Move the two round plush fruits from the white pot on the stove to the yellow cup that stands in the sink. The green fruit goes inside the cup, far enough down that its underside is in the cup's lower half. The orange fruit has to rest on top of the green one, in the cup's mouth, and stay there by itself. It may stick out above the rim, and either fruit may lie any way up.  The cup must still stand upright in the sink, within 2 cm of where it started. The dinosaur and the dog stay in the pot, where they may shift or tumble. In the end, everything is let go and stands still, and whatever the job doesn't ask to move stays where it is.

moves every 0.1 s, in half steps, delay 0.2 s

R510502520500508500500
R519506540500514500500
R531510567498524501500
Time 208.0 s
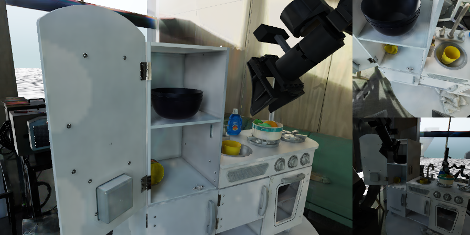C514 R556524381456567560581501558074

R536516585498530501500
R533520587498530501500
R535520586498532501484
R536516588500532503484
R535514590500534503494
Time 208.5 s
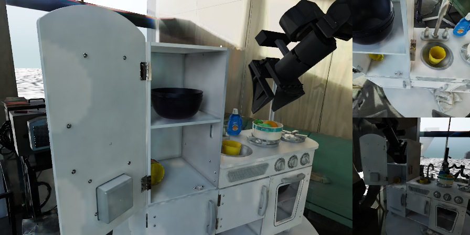C514 R562527394466567566589501545064

R538516591500534503506
R538520591500534503500
R540522590500534503500
R543524590498536501500
R543524590498536501500
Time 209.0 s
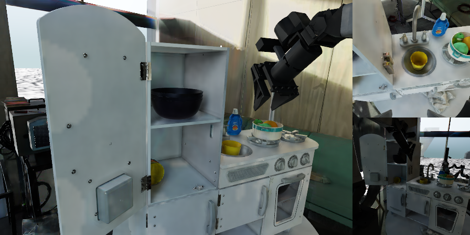C514 R569528411479566572597502526058

R541526588498536501500
R543528587500536503500
R545530586498536501500
R548532587498536501500
R548532587498536501500
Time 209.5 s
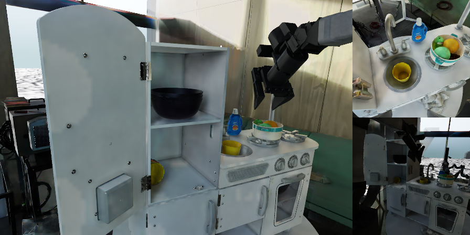C514 R576531428494566575600503505058

R548536584497536502500
R548538584497536502500
R548542581496538501500
R551550574493538500500
R548554564490536500500
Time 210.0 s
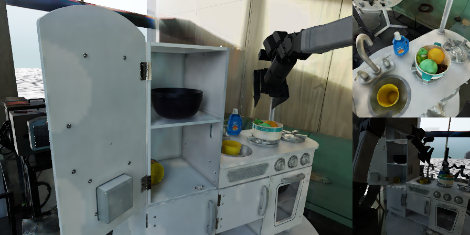C514 R584533449510562578598506483058

R540552535487526499500
R536552526486524498500
R534548520484522499500
R531546527487520499500
R531552519487518499500
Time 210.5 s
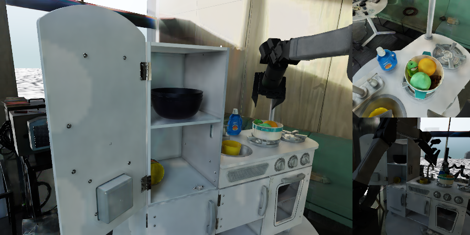C514 R589535459519562576595507470058

R530556508483516497500
R526556506483514497500
R522552506484512499500
R522550504484512499500
R522552504486512498500
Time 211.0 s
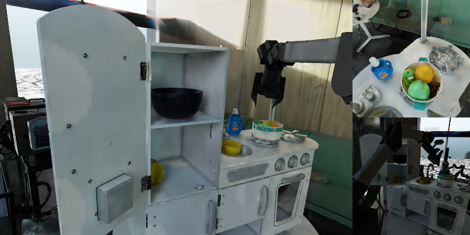C514 R591536465524562575593508463058

R524552502486512498500
R522554499483510497500
R520550498484508499500
R517550493486508498500
R518550487485506496500
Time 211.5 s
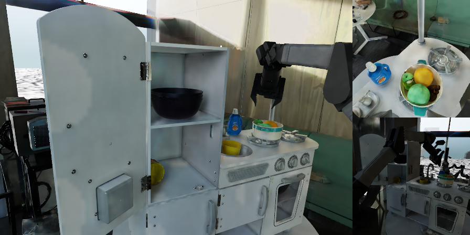C514 R593537467527561574591509460058

R516548488485506496500
R513548488486504498500
R513548488486504498500
R510546490486504498500
R510534493489502498500
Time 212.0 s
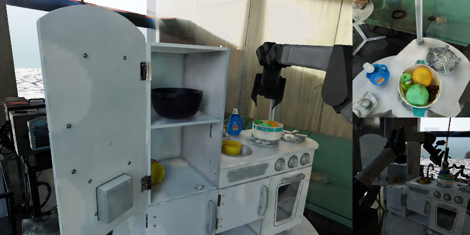C514 R593538466528563572591507458058

R505520496
R500502500
R498486504
R497482507506500501500
R496490505
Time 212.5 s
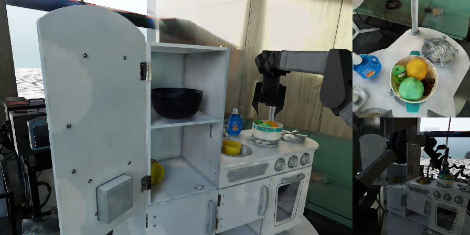C514 R595544465530567568590503457058

hold
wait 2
R508508519506500501500
R519516536510500500500
R529528553514500499500
R537538565516500498500
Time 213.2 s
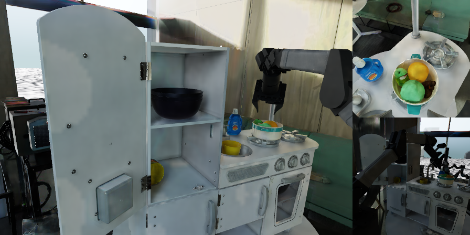C514 R596542468530564571590506456058

R532552558510498497500
R523558550506496498500
R509552536502496499500
R499542526500494500500
R493520517502494499500
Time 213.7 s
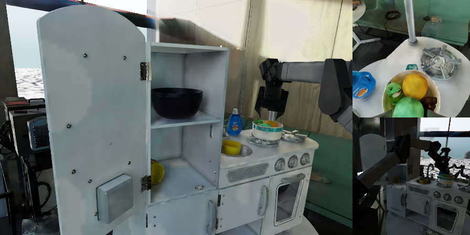C514 R602554475533562571589506454058

R495508514503494500500
R495502514504494499500
R494508512503494500500
R494510509
R495518506497496500500
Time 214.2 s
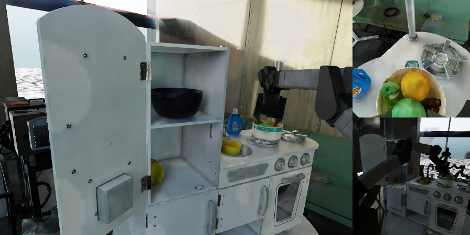C514 R602557477532562572589506455058

R495526504494496499500
R495526504494496499500
R496522498494496499500
R496516498494496499500
R496508498
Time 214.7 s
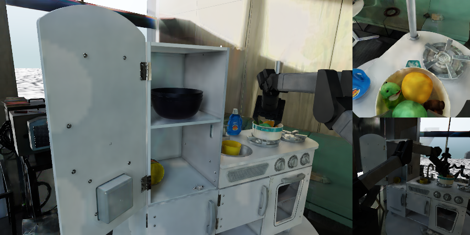C514 R602560477532563571589505455058

R496508498
R496506498
R496506498
R496506498
R498506497
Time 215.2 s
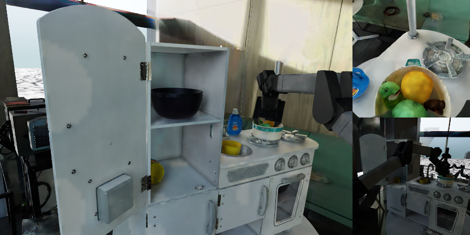C514 R602561478532563571589505455058

R496504498
R496504498
R496504498
R498504497
R498502497
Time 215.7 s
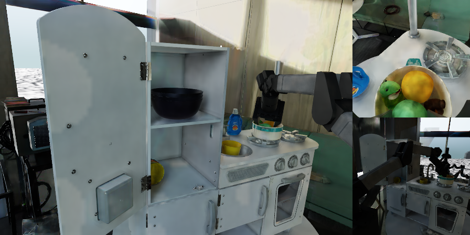C514 R602561477532563571590504456058

R499504498
R499504498
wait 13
R500506497
R500510497
R499508496498500501495
R499508496497500500495
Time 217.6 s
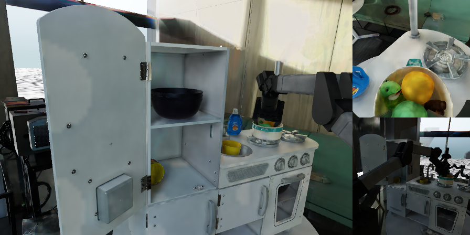C514 R602561478532563571590504456057

R500508493496500501490
R500504493496500501490
R500504493496500501490
R501504494497500500490
R501502494497500500495
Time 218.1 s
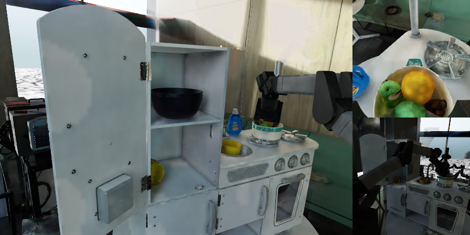C514 R601562478531563571590505456045

R501502494497500500490
R501502494497500500495
R501502494497500500495
R501480494500500500495
R500456497506500501505
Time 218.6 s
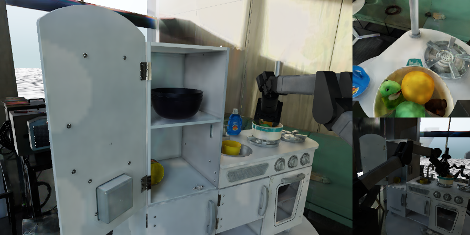C514 R601562478531563571590505456044

R499416496513500501500
R500376497521500502500
R500334497530500503500
R500340507534500503500
R499318513542500504493
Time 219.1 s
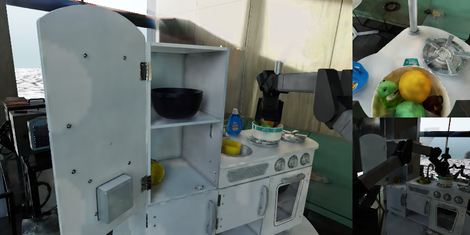C514 R602559475531565569590503456038

R500350517538500505495
R498346514540500504500
R500500500500500500500
R500500500500500500500
hold
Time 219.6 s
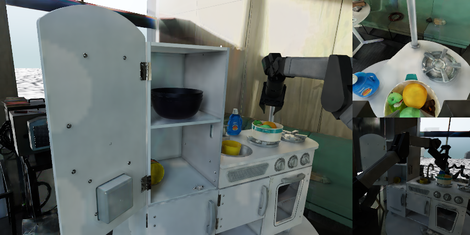C514 R602545473530561573590507457033

R500492510506500501500
R498484518511500502500
R499480523513500501500
R500478524514502499500
R501474526516502501500
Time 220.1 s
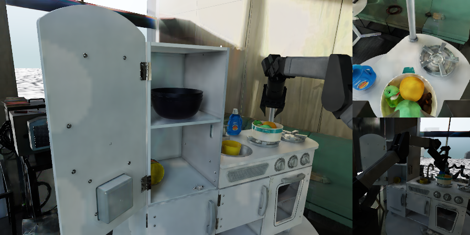C514 R601548470530565570590505458033

R499474526516502501500
R497474510510496503525
R494472495502490503525
R492476481496486505515
R494476477495488504500
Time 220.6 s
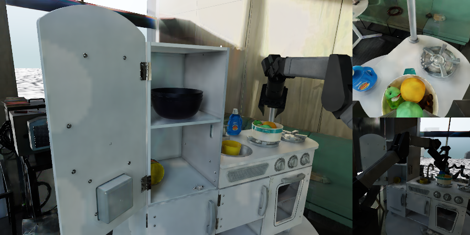C514 R601547472527564572591506460059

R498474470492490503500
R501464467494490502500
R501456464495490504500
R501450464495490504500
R503448466495492504500
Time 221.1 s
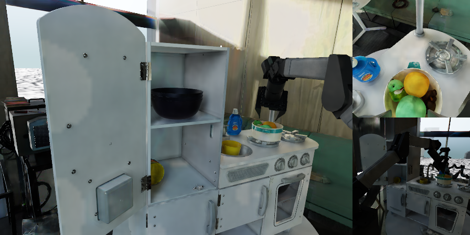C514 R599550469522569569594505465059

R502448469497492502500
R502446476
R503446483
R505442486507498503500
R505440489508500501500
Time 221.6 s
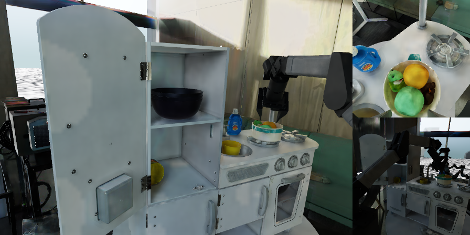C514 R598551466519573566595504469059

R506440491508500501500
R506440491508500501500
R507444493508500501500
R505456496508500501500
R503478500
